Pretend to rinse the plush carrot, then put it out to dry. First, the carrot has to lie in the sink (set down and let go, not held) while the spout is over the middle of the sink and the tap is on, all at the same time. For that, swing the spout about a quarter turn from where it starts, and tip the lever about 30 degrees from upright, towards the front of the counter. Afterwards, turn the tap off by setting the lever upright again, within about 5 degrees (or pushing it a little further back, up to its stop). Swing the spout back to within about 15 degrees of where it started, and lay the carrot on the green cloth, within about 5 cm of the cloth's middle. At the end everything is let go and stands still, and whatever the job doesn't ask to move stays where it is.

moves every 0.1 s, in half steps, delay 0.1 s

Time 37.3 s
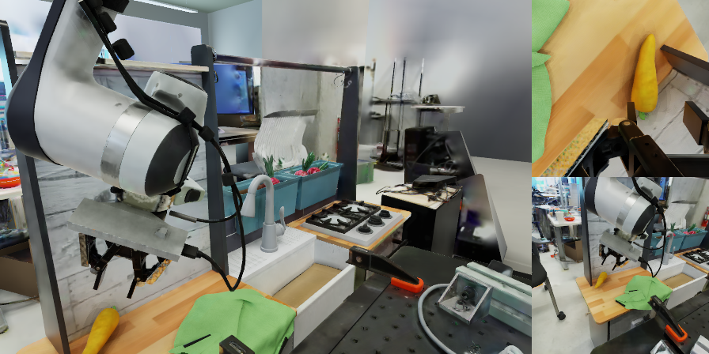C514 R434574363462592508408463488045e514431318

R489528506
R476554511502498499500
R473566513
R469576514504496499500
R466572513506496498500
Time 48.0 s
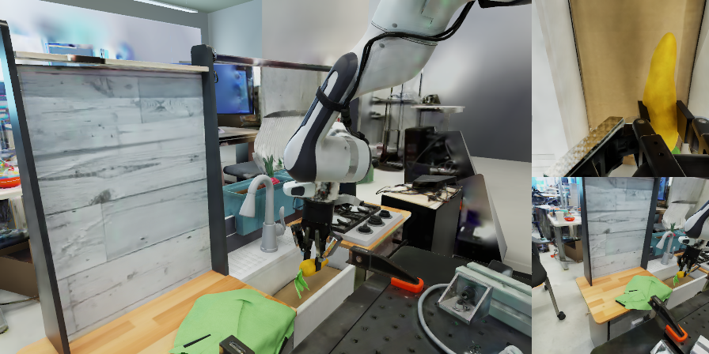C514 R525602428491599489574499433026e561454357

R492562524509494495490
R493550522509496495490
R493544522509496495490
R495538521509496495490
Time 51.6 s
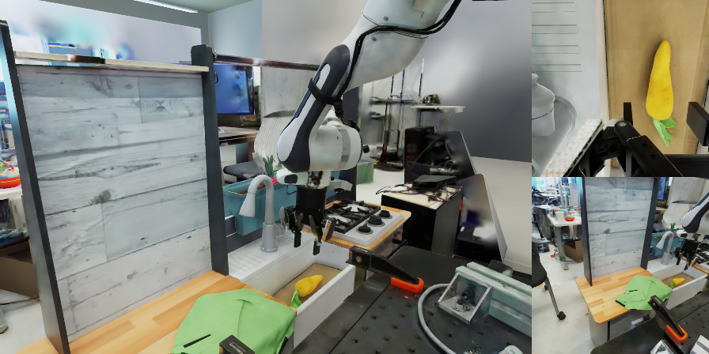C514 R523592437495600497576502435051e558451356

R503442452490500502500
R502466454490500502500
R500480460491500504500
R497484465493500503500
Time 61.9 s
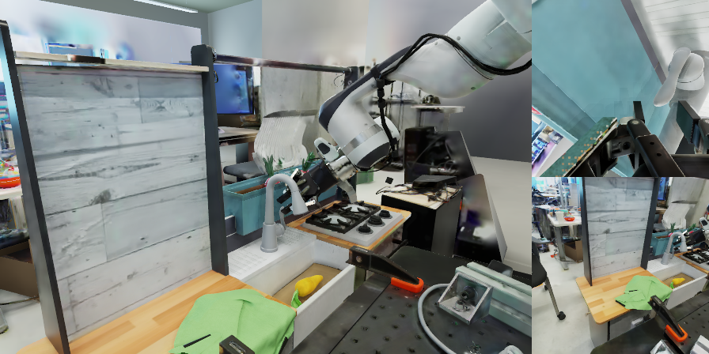C514 R506573460424564514527550417034e588467359

R500522506
R502522506
R501522504
R501520502
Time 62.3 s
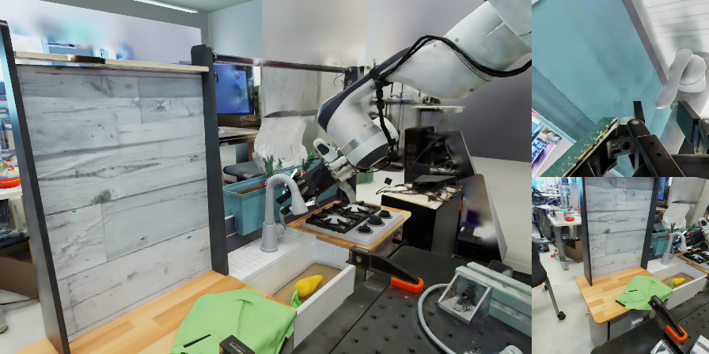C514 R506573461425564514527550418034e588468359

R501516502
R501508502
hold
hold
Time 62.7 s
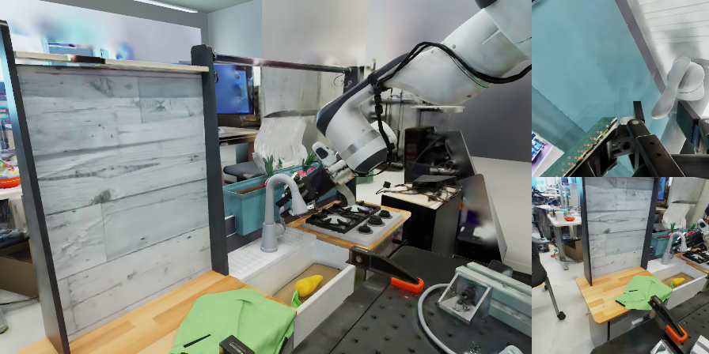C514 R506576461425565514528550418034e587470359

hold
R503500497
R502500495
R502500495
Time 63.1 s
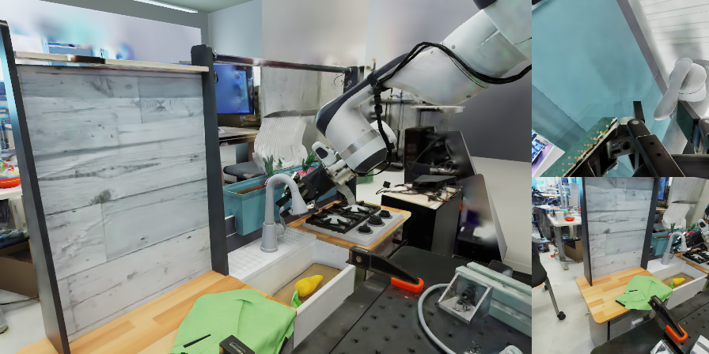C514 R506576461425565514528550418034e587470359

R502500495
R502500495
R500500496
R500498496
R500498496
R501498497
R501498497
R503498497500498500490
R502498495500498500490
R506498489500498500493
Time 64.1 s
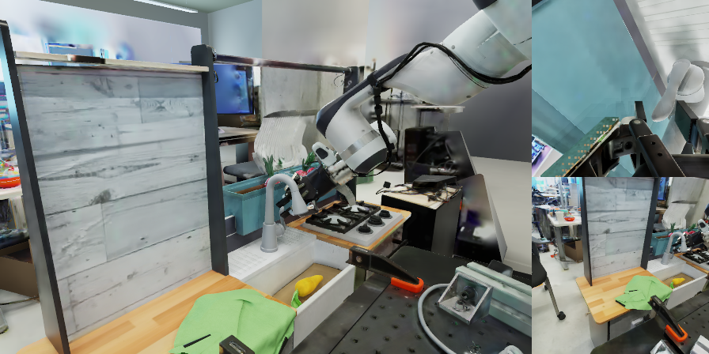C514 R506576461425565514528550418031e587470359

R513500484
R517502478
R522504474
R519506476
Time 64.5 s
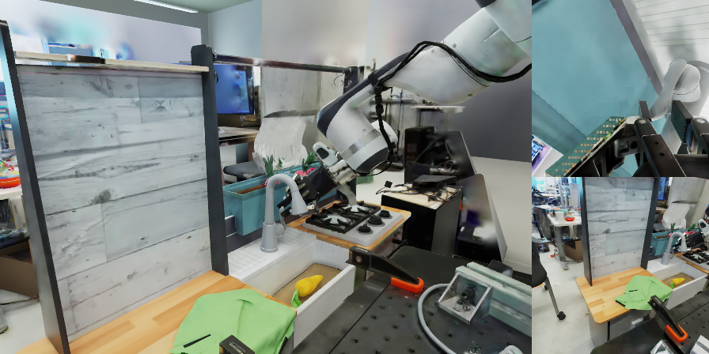C514 R507576460426566514529550418024e587469359

R519508476
R515508477
R512508481
R510506481
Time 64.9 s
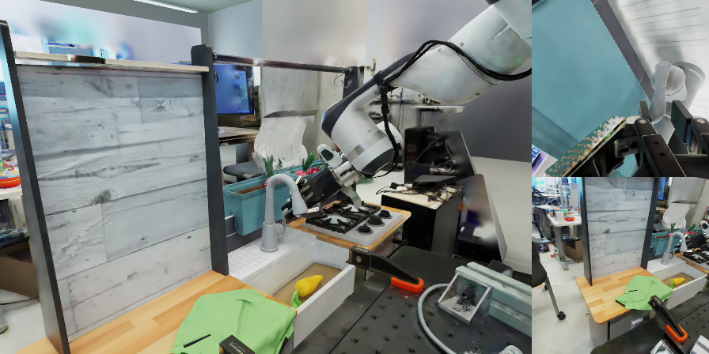C514 R510577458426566513528548417024e590468358

R509506484
R508504486e528504494
R506502487e528506494
R503498490
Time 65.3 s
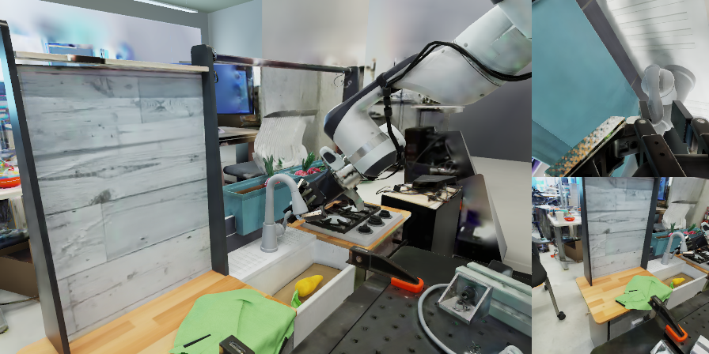C514 R511579456427567512530548417024e591468358

R498494494504502505500
R493490498502502506500
R492490501502502506500
R492490501502502506500
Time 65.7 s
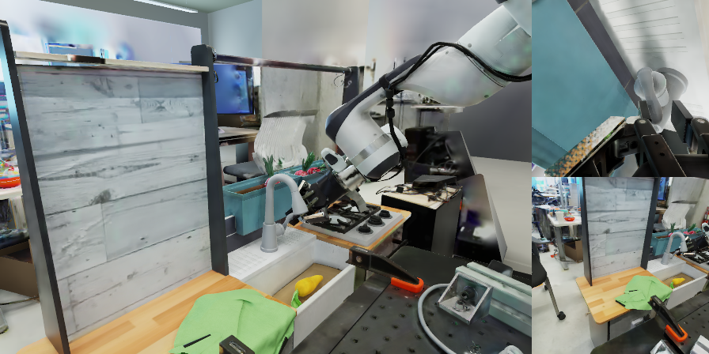C514 R512580455427567512531548418024e593468358

R492490501502502506500
R494490502502502506500
R497494503
hold
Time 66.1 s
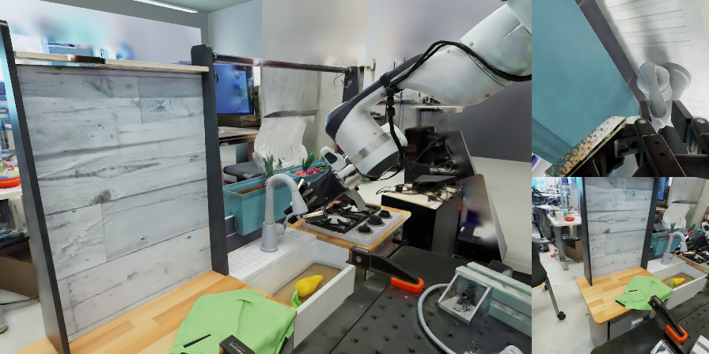C514 R511578455426566512530549418024e593468358

R501504502
R499506503
R499506503
R499502503
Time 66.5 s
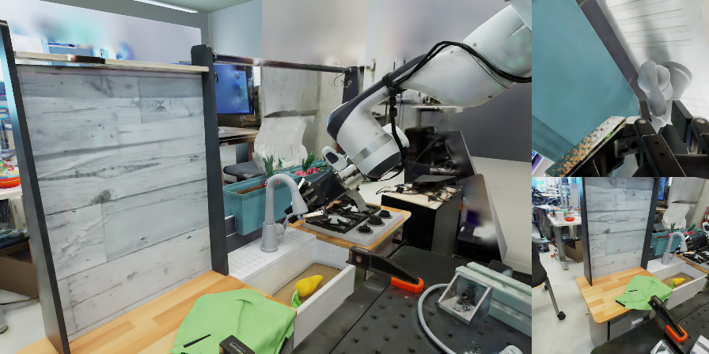C514 R511578455426565513529549418024e594468357

R500500504
R500500504
R501500504
R501500504
R506494515
R507490525
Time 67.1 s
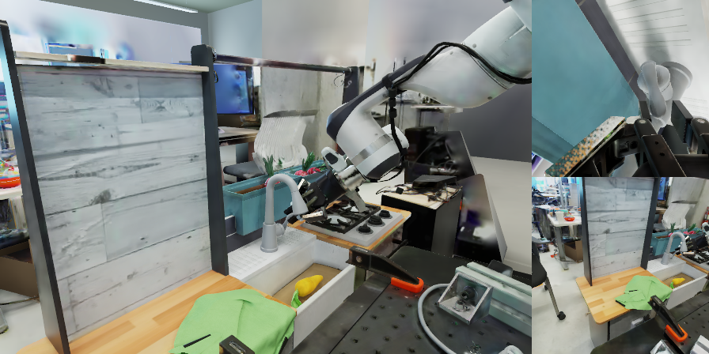C514 R511578455425565513529549418024e594468357

R502486527
R491486523
R482488520
R477490517
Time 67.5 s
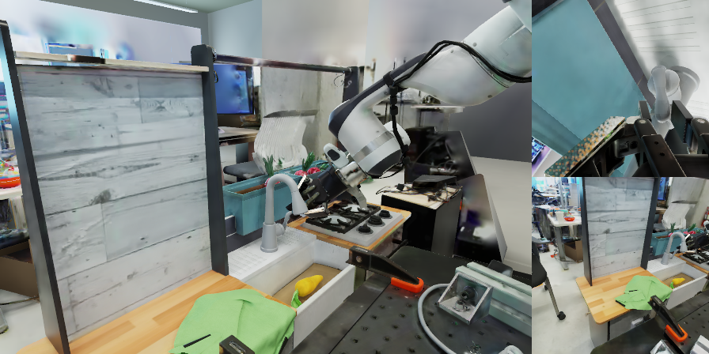C514 R513576459425565515528551419024e594468358

R478494515
R479496512
R479498512
R482500509
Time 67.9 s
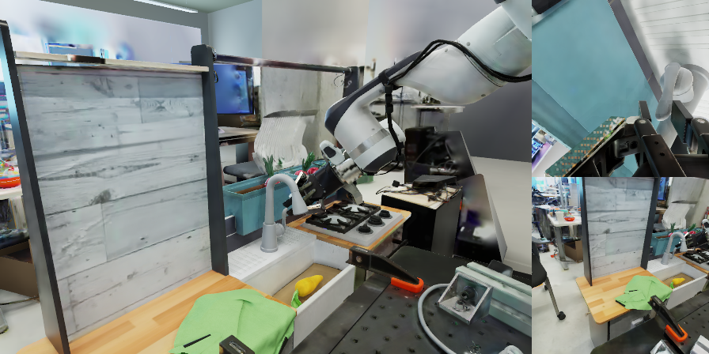C514 R510574461425565515529552420024e592469358

R482500509494502500500
R484502508494502500500
R487502505493500498500
R489502504493500498500
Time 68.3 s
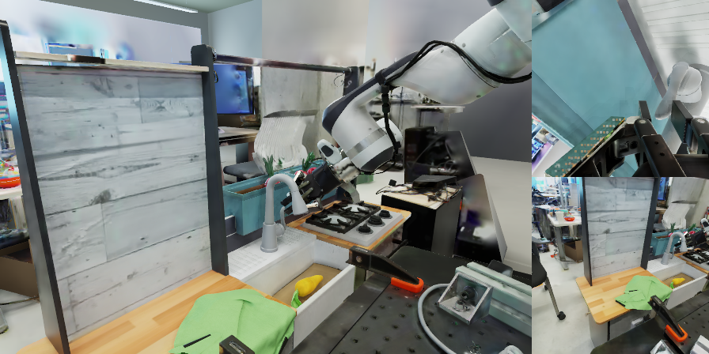C514 R509574462425565515529552420024e590469358

R490502502493500498500
R494504500493500498500
R493504498493500498500
R495504498493500498500
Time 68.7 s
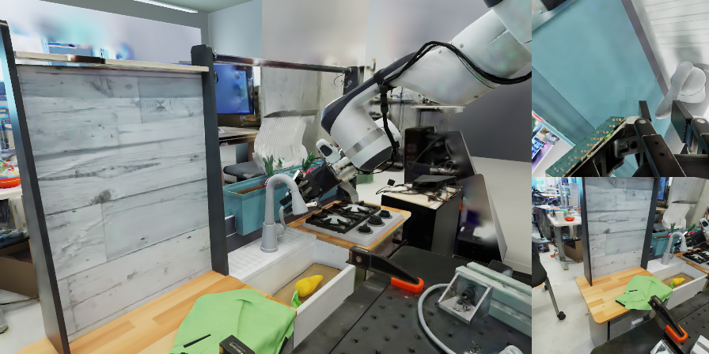C514 R508574463425564515529552420024e589470358

R495504498
R497506499
R499506498
R502504499
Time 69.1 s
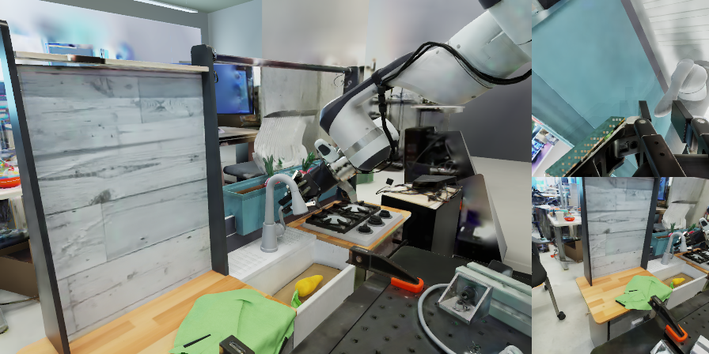C514 R507574463425565514529550418024e588470359

hold
hold
hold
hold
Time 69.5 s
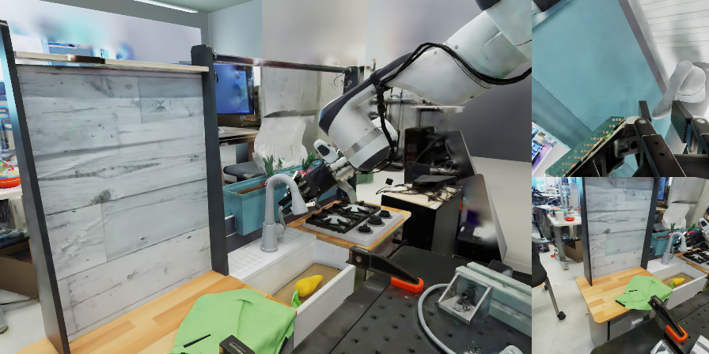C514 R507574463426566513529549418024e588470359

hold
R517476494
R533452492
R543426479500500494500
R547406461497498486500
R538392436496496474500
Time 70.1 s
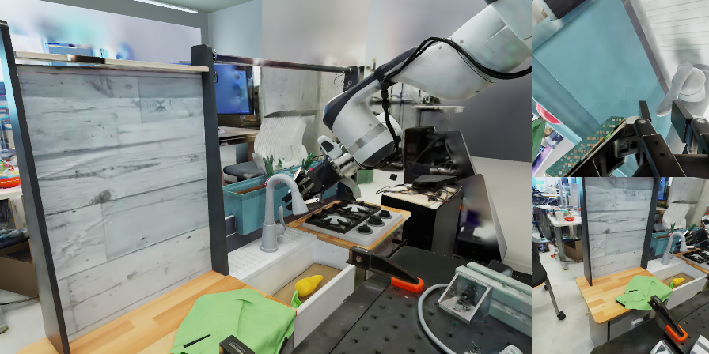C514 R511570464426566514529550418024e589466358

R533388417494494462500
R523408410493496460500
R519426409495498464500
R512456418498498473500
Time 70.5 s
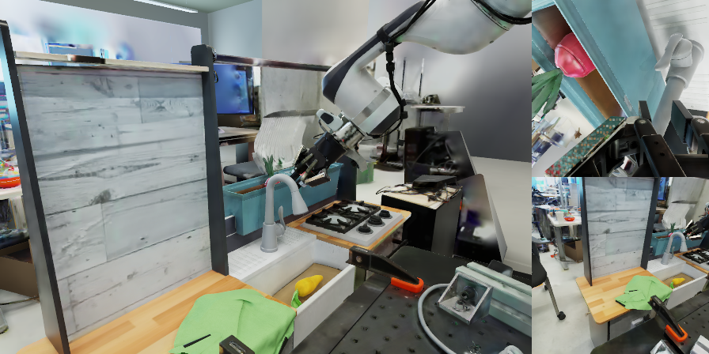C514 R513555458434575510537544418024e591448356

R504478426500500478500
R500494432504498481500
R494500434504496481500
R488500434505494479500
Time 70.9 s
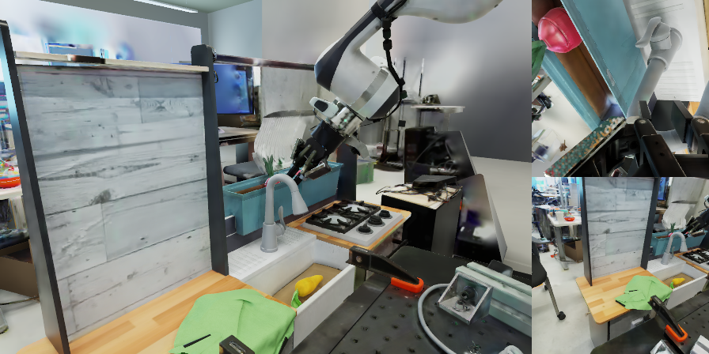C514 R512551451441580509541540418024e589437353

R482496436506492476500
R478492436508488471500
R474490437509486467500
R472488442509486467500
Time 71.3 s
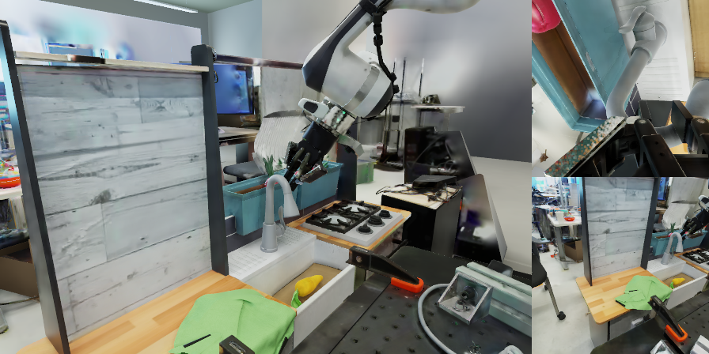C514 R509553443449586507550536421024e583431351

R470486449509488469500
R469486458510490475500
R472488466509492479500
R481490473507494485500
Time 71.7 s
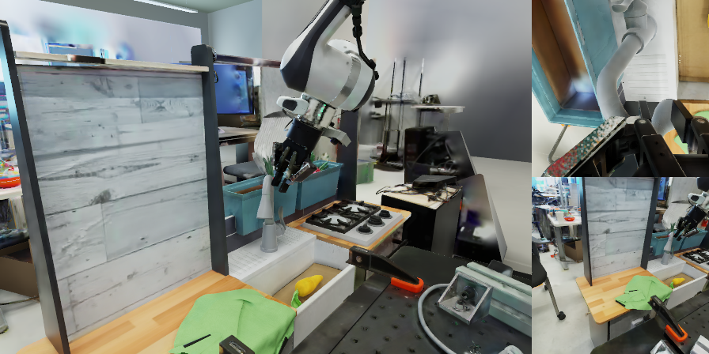C514 R503552437461592506559530425024e573426349

R485494478506496489500
R488496481505496490500
R487496482505496492500
R483494483505496492500
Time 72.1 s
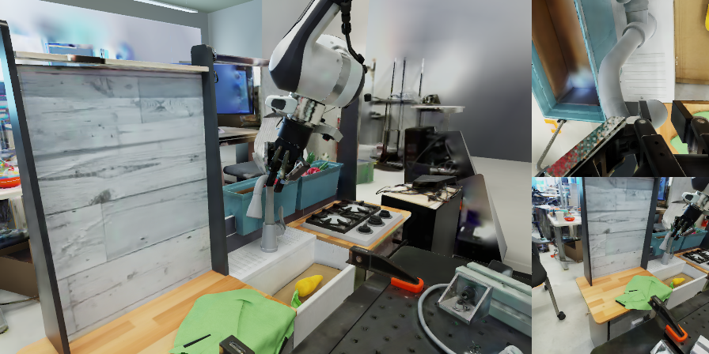C514 R501552436466594507562528427024e568424348

R479494484503494492500
R480492486503494492500
R483494489502496495500
R489494489
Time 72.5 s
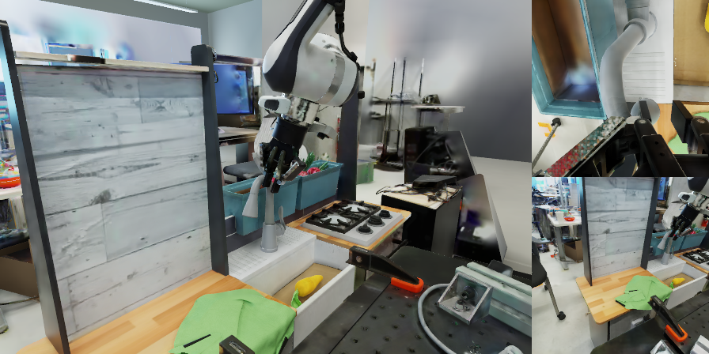C514 R499552435469595507565527429024e565424347

R494494489
R496494491
R496494491
R496494489
R496494489
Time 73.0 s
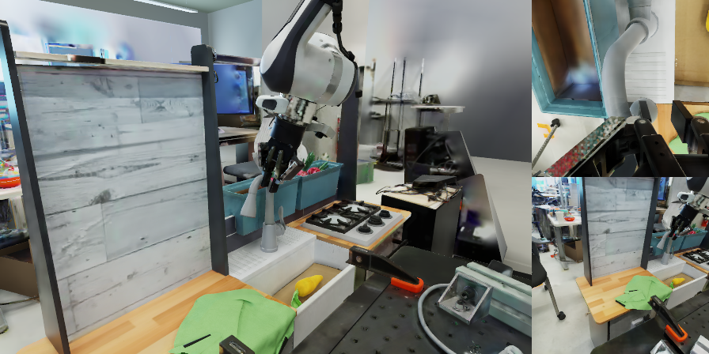C514 R498552435470595508565526429024e564424347

R498496490
R501498491
R503500492
R503502492
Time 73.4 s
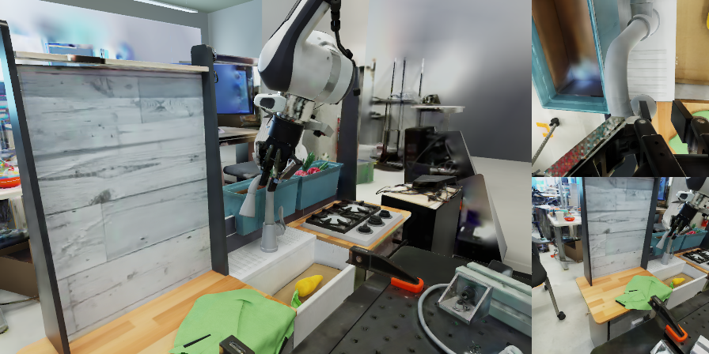C514 R497551435470595508566526430024e564423346

R502502495
hold
hold
hold
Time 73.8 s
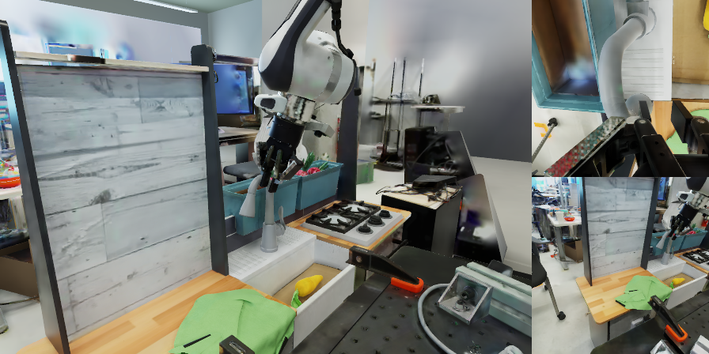C514 R497551434471595507566526430024e564423346

hold
R523516493499498492529
R547534484498496484529
R566546477496496478526
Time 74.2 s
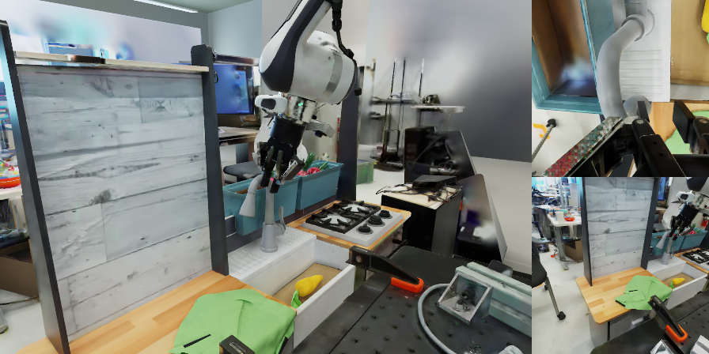C514 R499552433472596507567524430031e564423346

R568558476493496477517
R562566478493494477509
R554568484492494479500
R544578492493496481500
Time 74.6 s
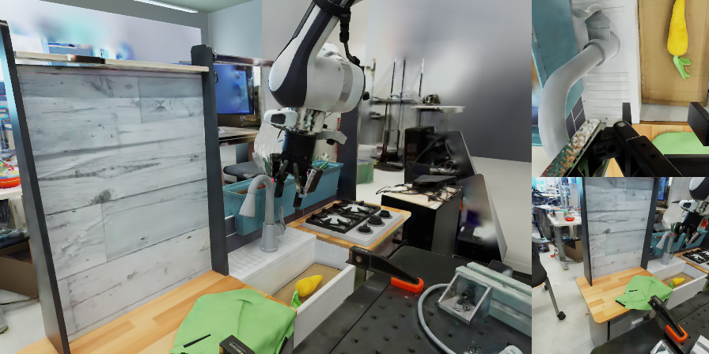C514 R510560430484599505571515431053e562423346

R536592499494496483500
R530596506494496485500
R515580511495496491500
R508574516495496493500
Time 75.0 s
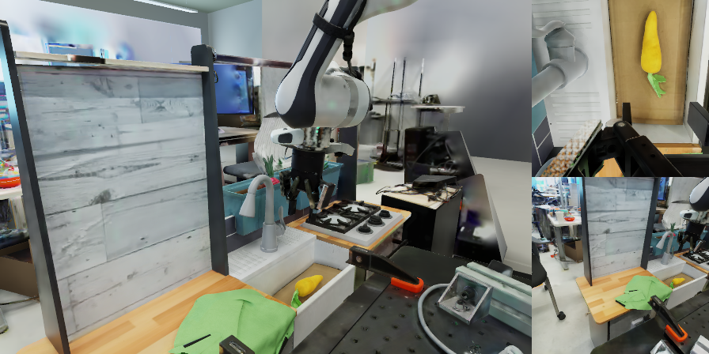C514 R518570428493600502573506432053e560427348

R505566519498496494500
R505562519498496494500
R502556516498498494500
R498552516
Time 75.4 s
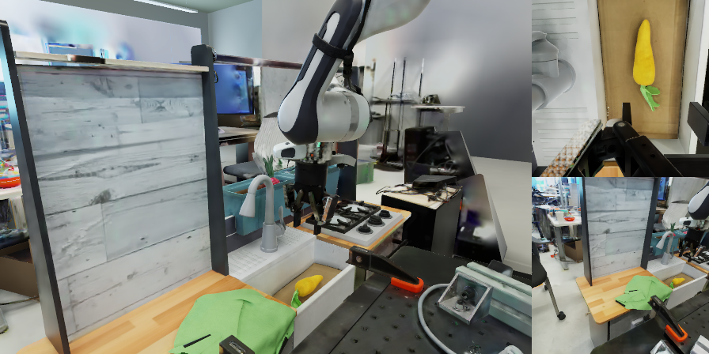C514 R521577429497600501574503432053e558432350

R495546515
R494542513497498497500
R496542512
R496540512
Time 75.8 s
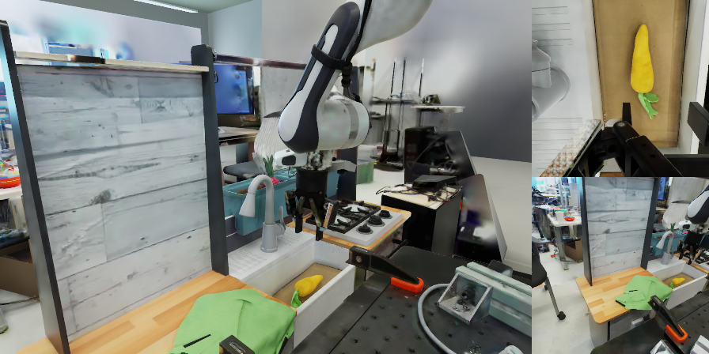C514 R522580429498600501574502432053e558435351

R497542510497498497500
R495536508
R492532507
R488526509
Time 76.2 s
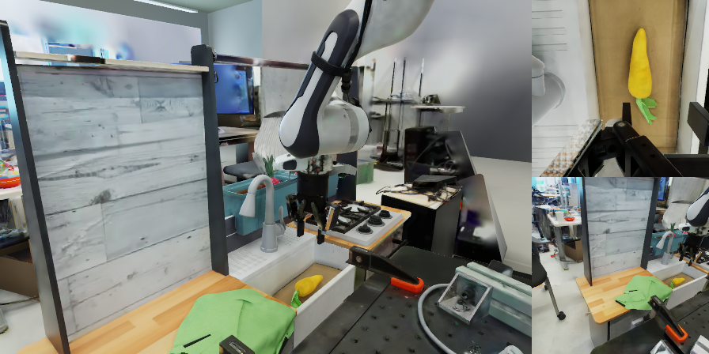C514 R524583430499600500574501433053e557437352

R488524507
R490520508
R494514507
R497508503
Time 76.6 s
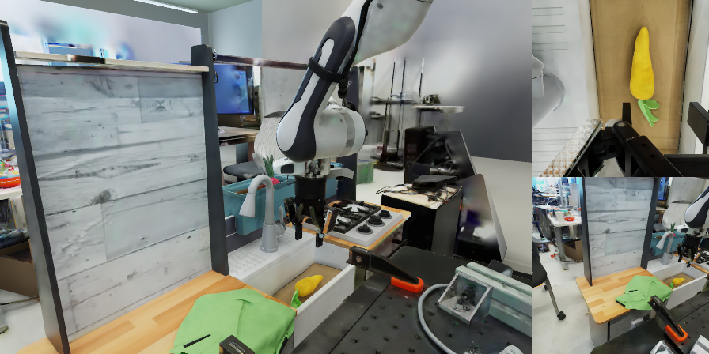C514 R522586430500600499574499433053e556440353

R499500503
hold
R499494498
R499496496
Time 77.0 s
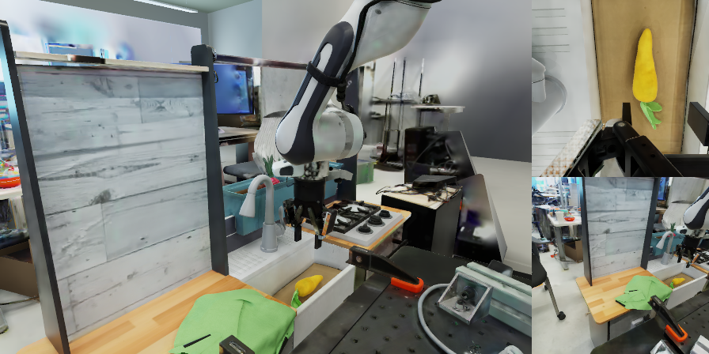C514 R522587431500600499574499433053e556442353

R500496496
R500496496
R500496496
R500496496
R500496496
R500496496
R500526496
R500556496
R500558496
R498574501
R496584512
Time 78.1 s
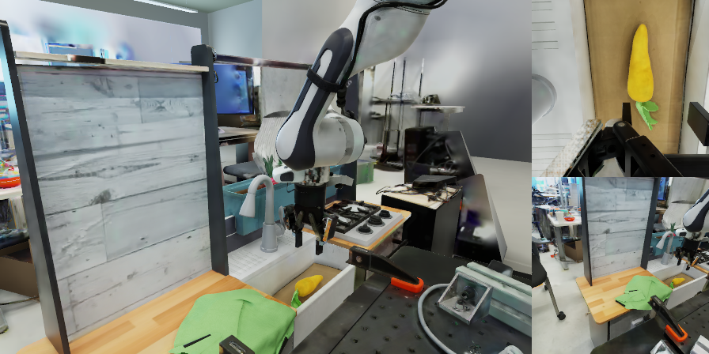C514 R523591429501600497574498433053e556444354

R494588519505500502500
R494592524507500502500
R495572526507500502500
R495566526507498502500
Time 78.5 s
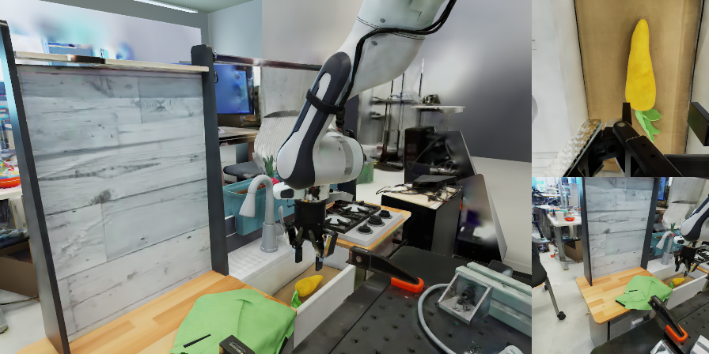C514 R523601427500600496574497433053e556451356

R497560525507498502500
R497556525506498500500
R496546523506498500500
R497544520508498499500
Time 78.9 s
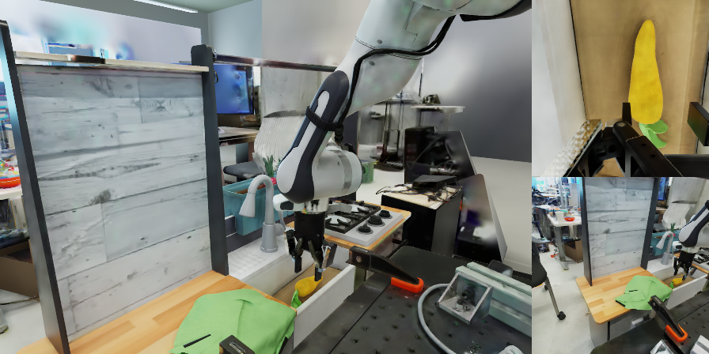C514 R523607428500600496574498432053e555458357

R497540520508498499500
R499538520508498499500
R501538519506498500500
R501538519506498500500
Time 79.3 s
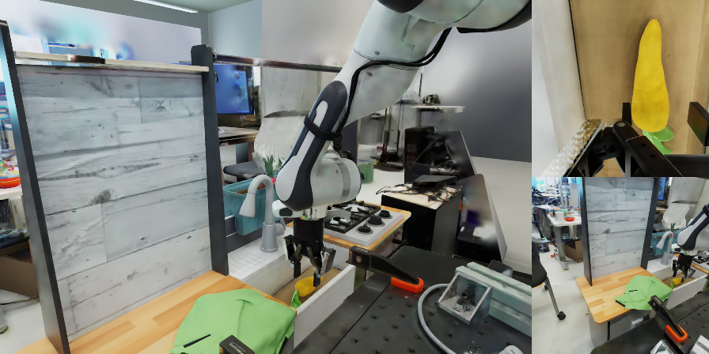C514 R522611428500600496574498433053e555462357

R501538519506498500500
R500536517506498500500
R500530517506498500500
R500524517506496500500
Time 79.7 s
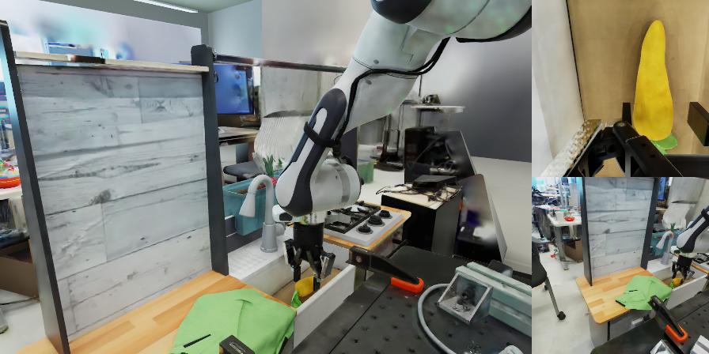C514 R522614429499600496574498432053e555464357

R500518517506496500500
R501516515506496500500
R501516515506496500500
R501516513506496500500
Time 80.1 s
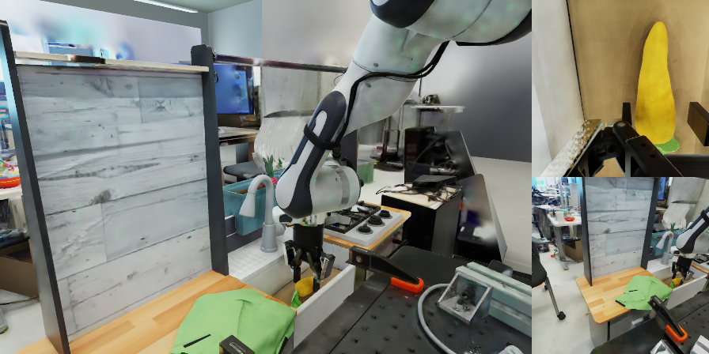C514 R522615429499600497573498432053e555466357

R500514511506496498500
R501512508
R500506504
hold
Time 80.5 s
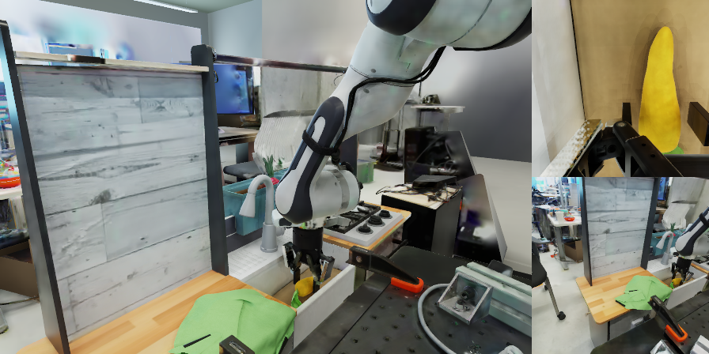C514 R522616430500600499574499433053e554467357

hold
R503496501
hold
hold
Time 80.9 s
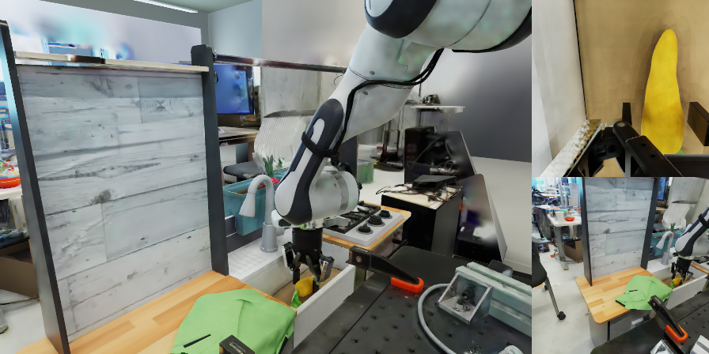C514 R522617431500600500575500434053e553468357

R500498496
R500498496
R500498496
R500498496
R500498496
R500498496498502501460
R500500496498502501460
R500500496498502501460
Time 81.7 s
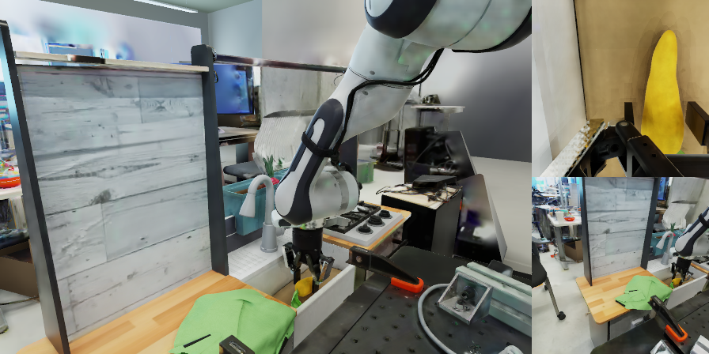C514 R522617431500600500575500434045e553468357

R500502496498502501460
R500502496498502501468
R500500496498502501474
R500500496498500501474
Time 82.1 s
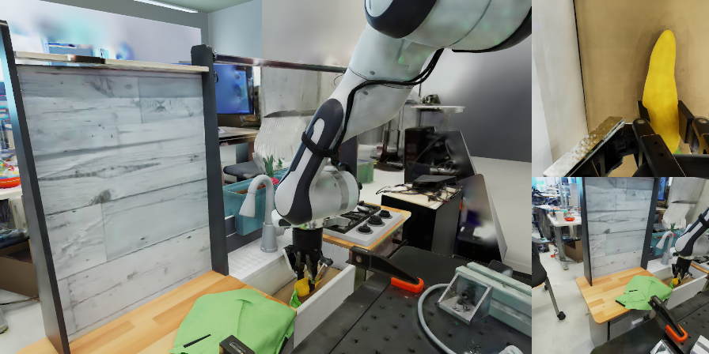C514 R522617431500600500575500434026e553467357

R500500496498500501474
R500454496
R500408496
R500366496
R502336493
R501324485
R502322478
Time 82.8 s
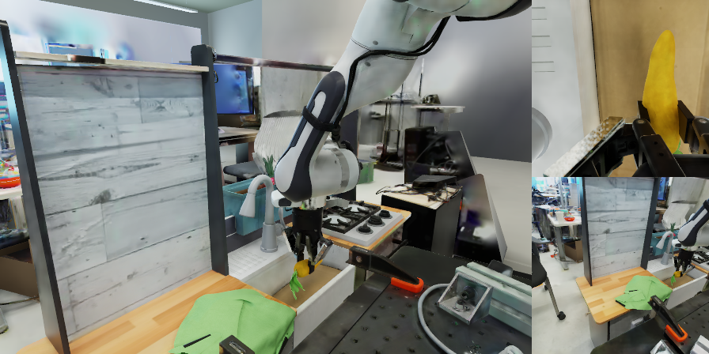C514 R522602434500600501575501433026e554456356

R505372473
R506422470
R505466473
R502492478
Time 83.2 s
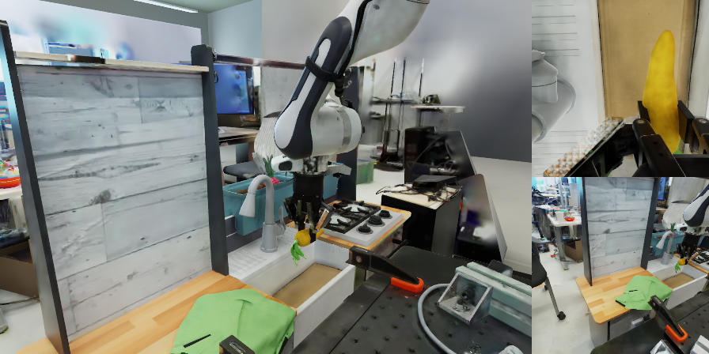C514 R522584433501600500575500433026e556440353

R499498487
R496494495
R496490501
R497490503
